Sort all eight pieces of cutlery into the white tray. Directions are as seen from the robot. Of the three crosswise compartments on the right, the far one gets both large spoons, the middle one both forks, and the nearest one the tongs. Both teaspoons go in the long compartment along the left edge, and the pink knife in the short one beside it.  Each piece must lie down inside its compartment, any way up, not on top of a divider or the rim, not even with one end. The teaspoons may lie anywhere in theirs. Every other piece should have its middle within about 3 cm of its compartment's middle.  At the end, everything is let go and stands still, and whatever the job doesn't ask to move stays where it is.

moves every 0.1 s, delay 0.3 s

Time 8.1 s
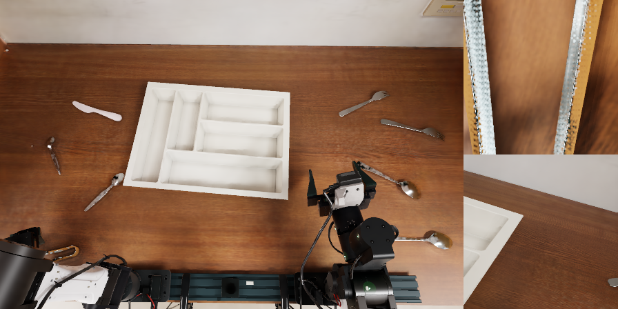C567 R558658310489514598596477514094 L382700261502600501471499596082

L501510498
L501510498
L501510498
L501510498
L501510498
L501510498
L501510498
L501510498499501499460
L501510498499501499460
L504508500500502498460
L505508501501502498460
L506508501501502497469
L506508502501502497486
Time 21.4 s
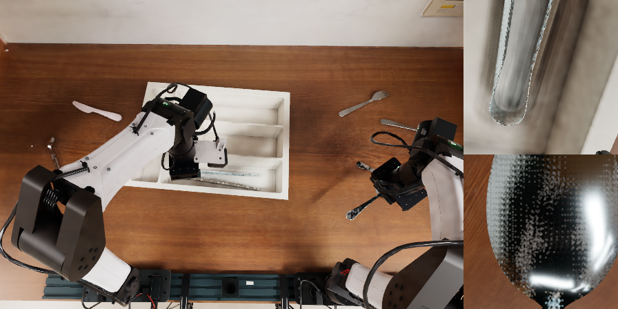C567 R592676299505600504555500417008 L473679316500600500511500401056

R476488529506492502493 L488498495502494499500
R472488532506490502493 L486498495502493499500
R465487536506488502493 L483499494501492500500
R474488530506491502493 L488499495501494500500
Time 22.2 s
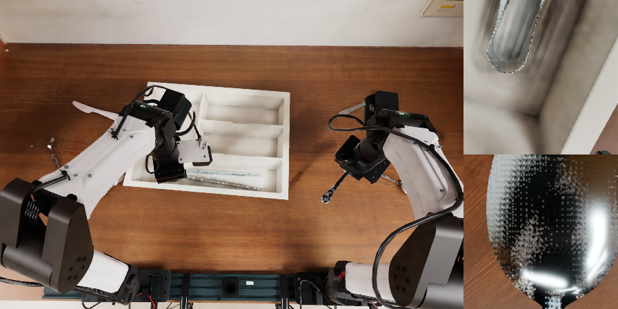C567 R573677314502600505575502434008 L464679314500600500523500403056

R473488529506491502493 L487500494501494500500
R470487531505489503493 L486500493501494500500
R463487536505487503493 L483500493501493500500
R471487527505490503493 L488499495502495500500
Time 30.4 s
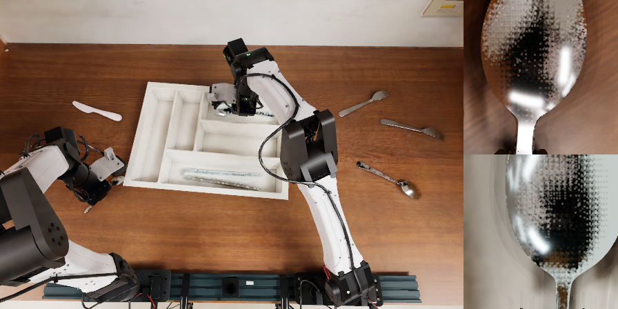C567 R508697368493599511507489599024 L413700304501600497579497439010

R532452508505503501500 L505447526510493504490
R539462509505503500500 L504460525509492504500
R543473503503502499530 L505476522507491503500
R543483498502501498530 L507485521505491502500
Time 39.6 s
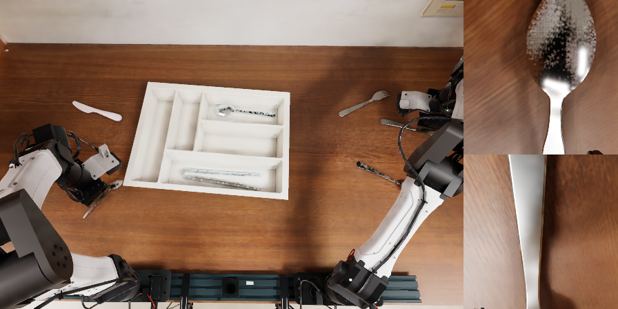C567 R639692357511599508530489595054 L411693305498600505576505436050

R503520493496499501500 L511517485493500496500
R505517494496499500500 L510515486493500497500
R505513494497499500500 L510515486493500497500
R505511494497499500500 L509514486493500497500
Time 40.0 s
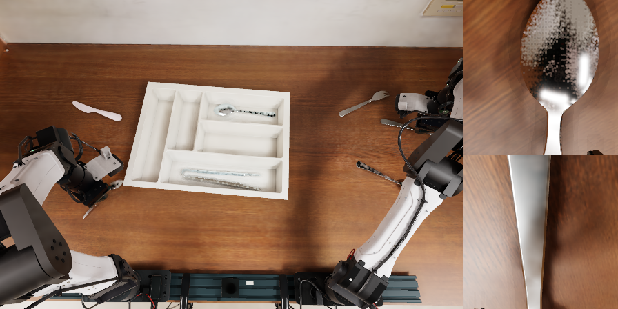C567 R639695357511599507530490595054 L411696304498600504576504436050

R504512494497499500500 L509514486494500497500
R503511495497499500500 L507511488495500498500
R502510496 L505506493497500499500
R501506497 L502502498
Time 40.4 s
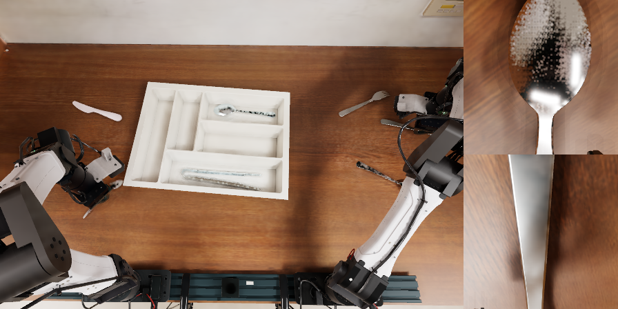C567 R639696357511599507529490595054 L412697303499600502576502435050

R501502499
hold
hold
hold
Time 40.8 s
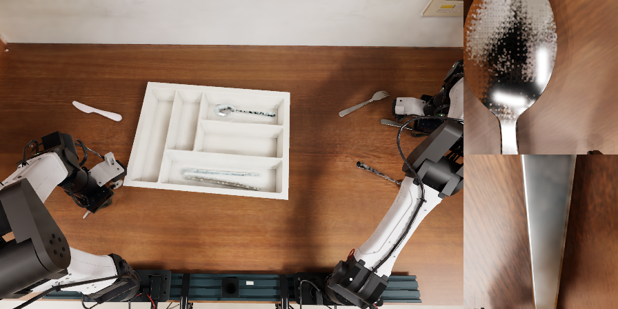C567 R639699356510599505528492596054 L413699301501600499576499435050

hold
L500504499
L500508499
L500507500500500500460
L500504500500500500460
L502503497499500498472
L504503496498500498489
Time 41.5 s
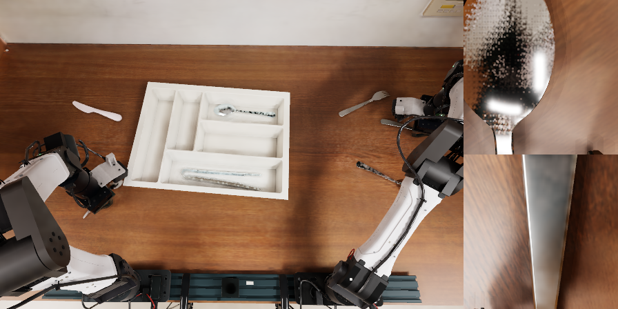C567 R639699356510599505528492596054 L413700301500600499576500435039

L504503496498500498490
L503503496498500498490
L503503497499500498490
L499488504502500500490
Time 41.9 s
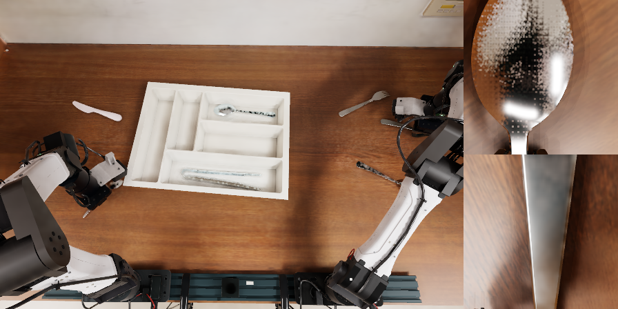C567 R639699356510599505528492596054 L412700302499600500576501435010

L496473510505500502490
L495459511506500502490
L491445518510500504490
L498437527511497505490
L507436531510493505490
L516452537508488504490
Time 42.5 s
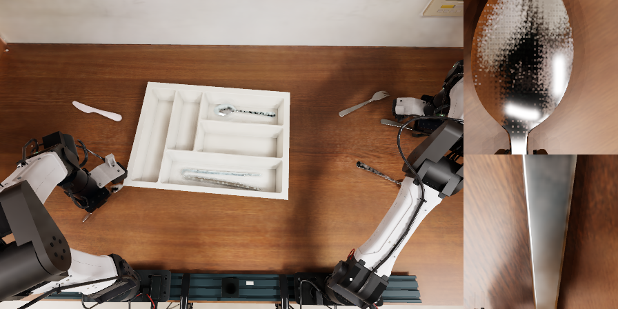C567 R639699356510599505528492596054 L414696299501600495576496435010

L520467539507482504490
L523479539506479504490
L524486538505477503490
L523488538505476504490
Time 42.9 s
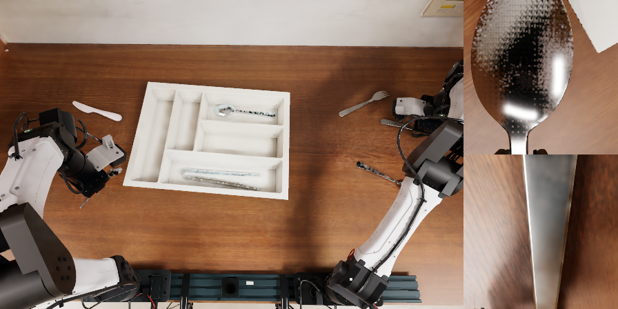C567 R639699356510599505528492596054 L418683304500600498578499437010

L523487539506475504490
L523486539506475504490
L524486539506475504490
L524489540506476504490
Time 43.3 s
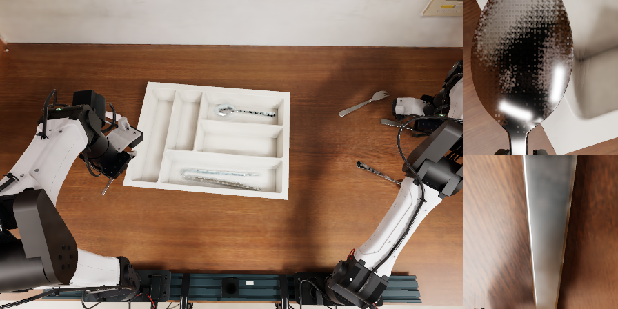C567 R639699356510599505528492596054 L430681315499600499588501452010

L524492540507476504490
L520504535506477504490
L515513529506480504490
L507509523506485503490
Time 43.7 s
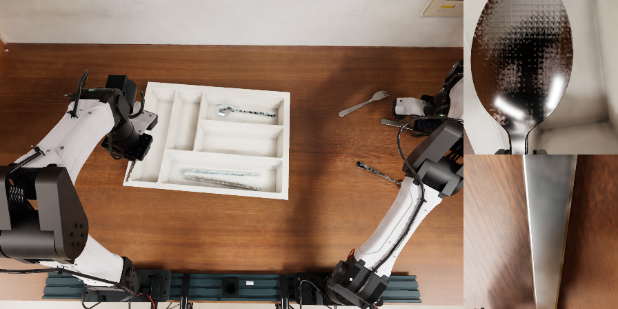C567 R639699356510599505528492596054 L439681324496600499595503468010

L500507514505490503490
L496507509504494502490
L495511505502496502490
L494514499500498502490
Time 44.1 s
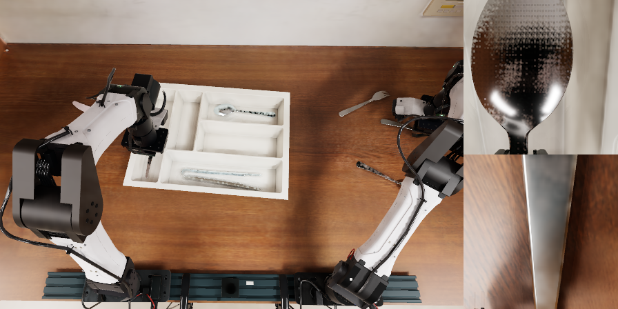C567 R639699356510599505528492596054 L446688330494600497599506487010

L494508501
L494504503502499502490
L494503505503499502490
L494504505502499502490
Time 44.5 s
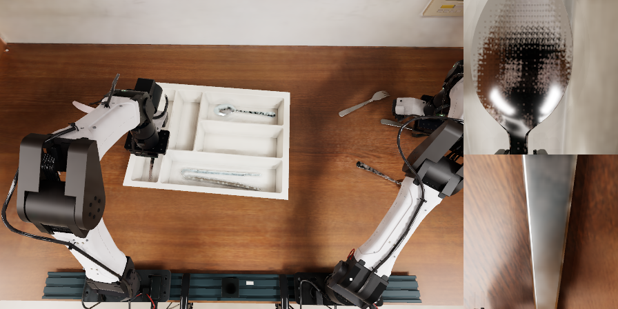C567 R639699356510599505528492596054 L446693330494600497599506490010

L494505504502499502490
L494505505502499502490
L493504505502499502490
L494502505502499502490
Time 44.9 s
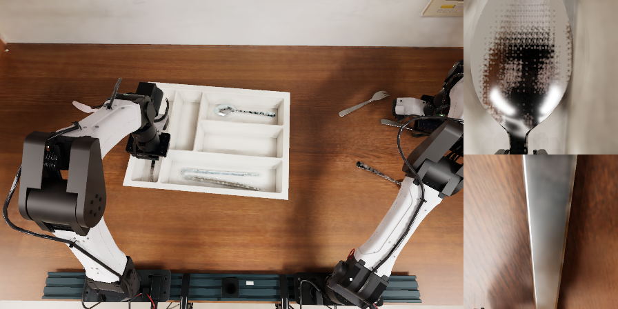C567 R639699356510599505528492596054 L446696329494600497599506490010

L494499505502499502490
L494497505503499502490
L494496506503499502490
L494495506503499502490
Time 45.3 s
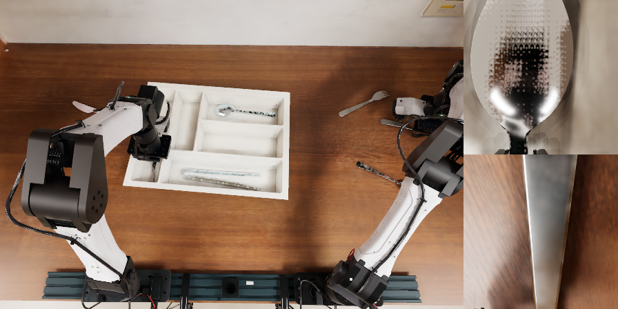C567 R639699356510599505528492596054 L446698329494600496599506490010

L494495506503499502490
L495495506503499502490
L496495505503499501490
L497495504
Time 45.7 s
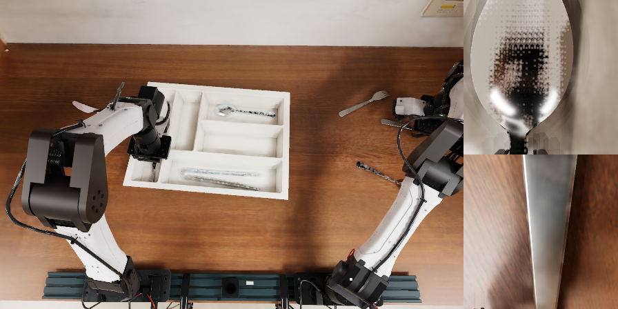C567 R639699356510599505528492596054 L446699329493600496599506490010

L498495504
L498495503
L499495503
L500495503
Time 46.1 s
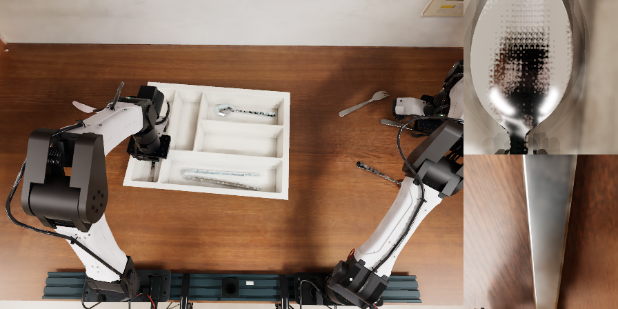C567 R639699356510599505528492596054 L445699330492600497599508490010

L501496503
L501496503
L501497502
L501498502
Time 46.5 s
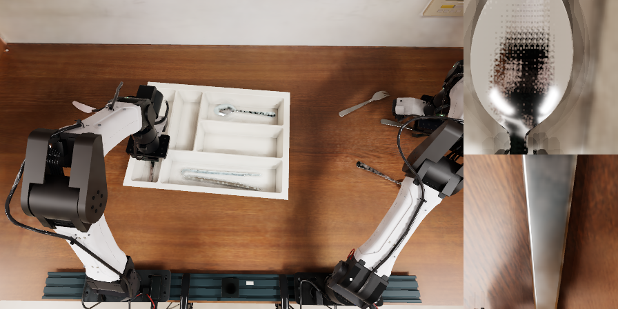C567 R639699356510599505528492596054 L445699330492600497599508491010

hold
hold
hold
R500505500
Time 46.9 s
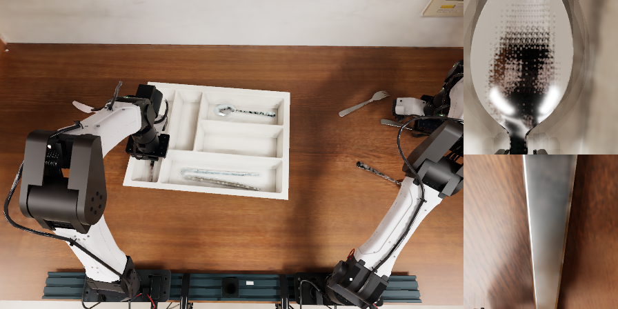C567 R639699356510599505528492596054 L445698330492600499599508491010

R500510500
R499509499499500500460 L500500501500500500514
R499505498499500501460 L500500501500500500513
R499504499499500501468 L501500501500500500510
R499503499500500501485
R499503499500500501491
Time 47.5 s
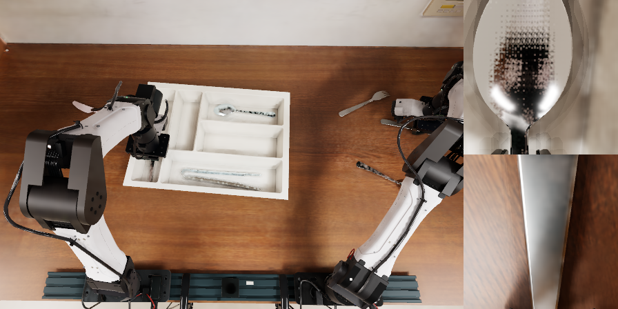C567 R640700356511599505528492596023 L445698330492600499599508491017

R499504499499500501491
R499504499499500501491
R501484503502500499491 L501486506503500500500
R504465508505500497491 L501471512506500500500
R493448508505499497491 L501457511506500500500
R483433510507498496491 L501452506505501500500
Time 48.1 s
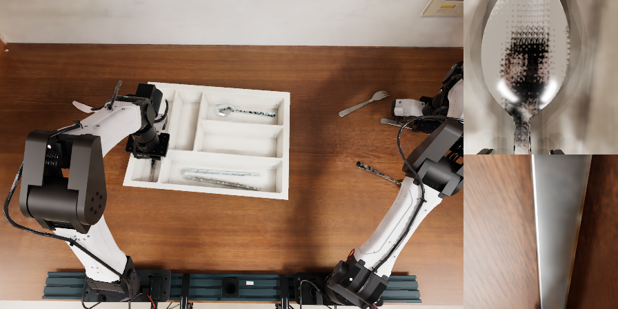C567 R640700356511599505528492596009 L445697331492600499599508492022

R469427506507498497491 L493457501503499500500
R474435509508498496491 L493475500
R464438504506498497491 L487478499501497500500
R462451499503499498491 L483488496499496500500
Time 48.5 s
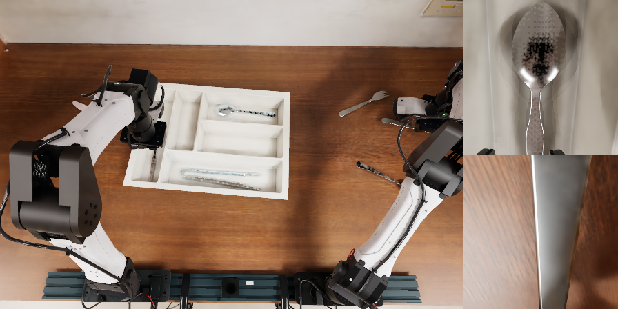C567 R637694354509600502528495596009 L445684334492600504599508492022

R460456495 L481493497500496499500
R461453498504499498491 L482498497500497499500
R473459499505500498491 L487500496
R471468499505500497491 L485500496499499499534
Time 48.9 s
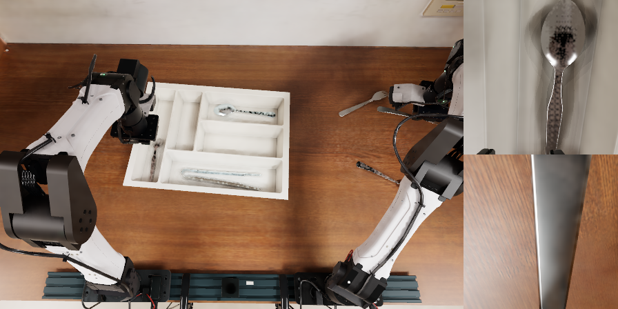C567 R628681355510599505526492596009 L442678334492600505600508495022

R465478496504499498491 L481499497499498499534
R457482496503498498491 L476500497499497499515
R454480497504498498491 L474501498499497498500
R455478498505499498491 L475505498498498498500
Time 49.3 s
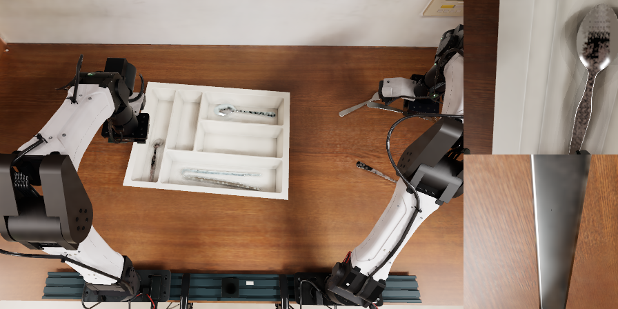C567 R616674353510599505525493597009 L436677334492600505600508501048

R457479497505500498491 L475508497497498498500
R457480497505500498491 L477509496496498497500
R457481497505500498491 L477510496496498497500
R457481497505500498491 L477511497496498497500
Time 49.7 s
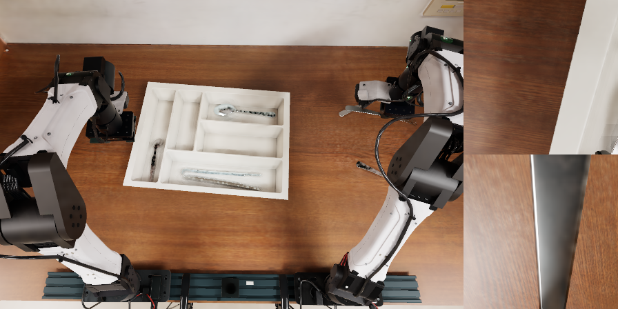C567 R601674352509600504521494598009 L427676334491599505599508508055

R457481497505500498491 L477511497496498497500
R457482496505500499491 L477511497496498497500
R458482496505500499491 L476510496497498496500
R458482496505500499491 L477510496497498496500
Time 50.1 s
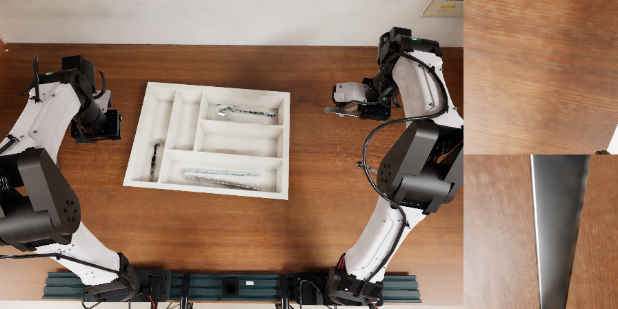C567 R587674351508600503519495598009 L418676335492599505599508514055

R457482497505500499491 L477510496497498496500
R457483496505500499491 L478511496496498496500
R457483495505500499491 L478512496496498496500
R457483497505500500491 L477512496497498496500
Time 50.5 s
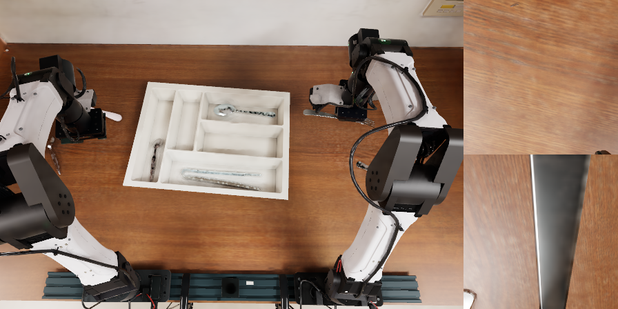C567 R573674350508600503516496599009 L409676335492600505598507520055

R456482500505500500491 L477511496497498496500
R456484500505500500491 L477511496497498496500
R455485502505500500491 L478511497497498496500
R455486502505500501491 L478512497497498495500
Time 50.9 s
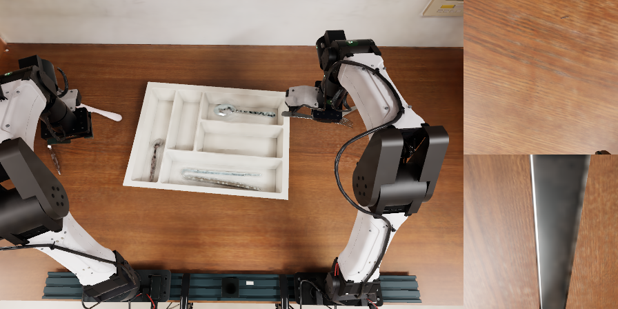C567 R558674349509600504514495599009 L401676335493600505597506525055

R455488502504501501491 L478512497497498495500
R455491500503501500491 L477512497497497495500
R454492500503500501491 L478512497497497496500
R454491500503500501491 L478512497498497496500
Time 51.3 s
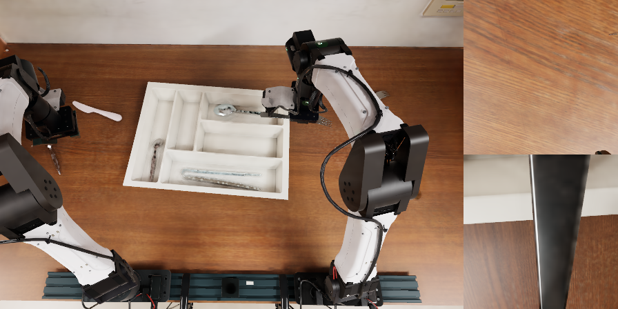C567 R544672348508600505511494599009 L392676335493600504595505530055

R454490500503500501491 L478513496498497495500
R454495500504500501491 L477513496497497495500
R454500499504500501491 L477513496497498495500
R459510499503500501491 L478518497498498495500
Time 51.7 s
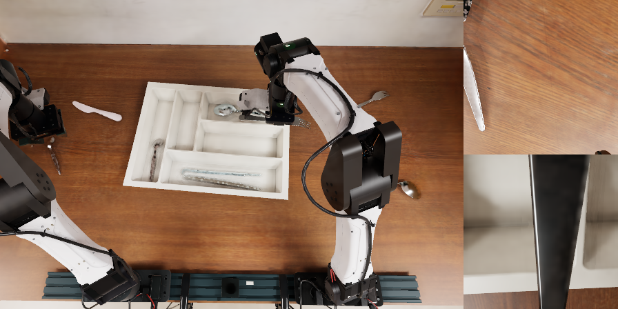C567 R530672346508600504509495599009 L384676335494600504593504536055

R463517501503500501491 L479522497498498495500
R468523502503500501491 L484535495497498494500
R470525502 L490545494496498494500
R480516500 L496540495496499494500
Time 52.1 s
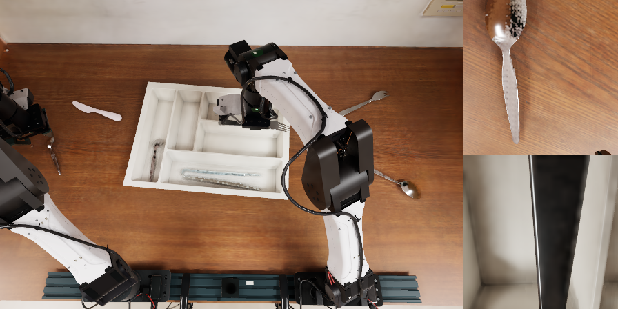C567 R516676345508600503507496600009 L375676335494600504591504541055

R491518496499500499491 L504539493495501493500
R499519495 L508539491495501493500
R501522495498500498491 L509540491495501493500
R502519494498500498491 L511540490495501493500
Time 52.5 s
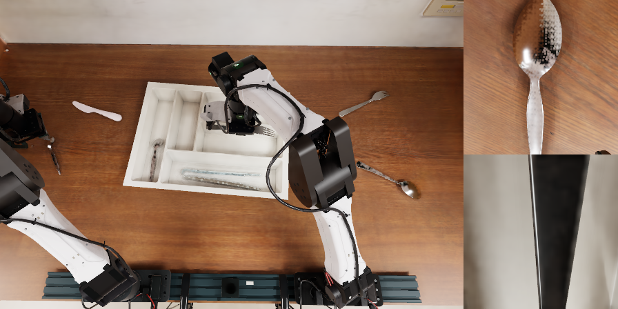C567 R509685346507600505507494600009 L370683335495600503590503544055

R500511497 L510534490495501493500
R500509499500501499491 L510532491495502493500
R500508500 L509531492496502494500
R499509501 L510532492496502494500
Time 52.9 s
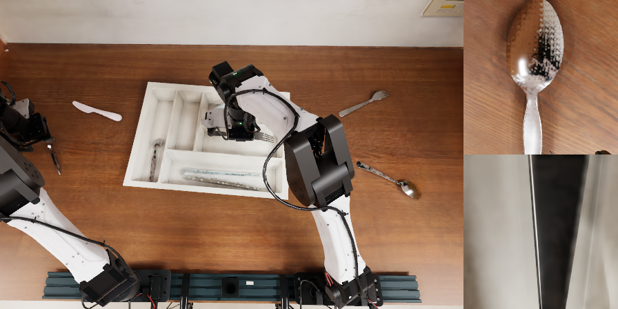C567 R509691344508600503507496600009 L370688335496600502590503544055

R500510500 L511532491495502494500
R500509500 L511531491495502494500
R500509500 L511531492495502494500
R500507500 L511530492495502494500
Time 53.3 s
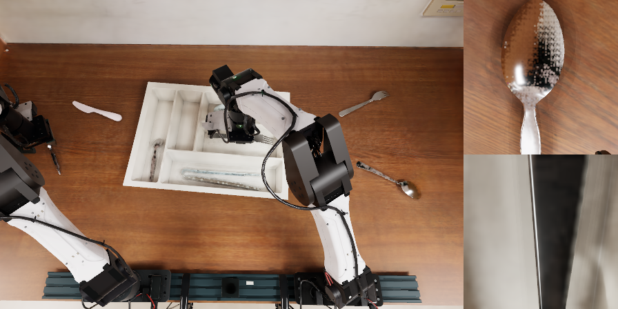C567 R509694344509600503508497600009 L370691335496600503590502544055

R500505500 L511528492496502494500
R500502500 L511526491496502494500
L511524491496502494500
L511522492496502494500
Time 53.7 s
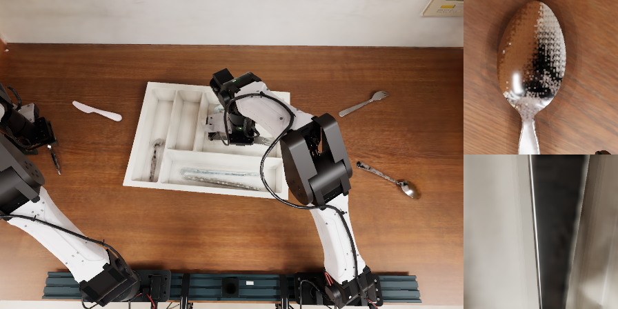C567 R509697344509600503508497600009 L370693335496600502590502544055

L510522492496502494500
L510522492496502494500
L509519493496502495500
L506511496498501497500
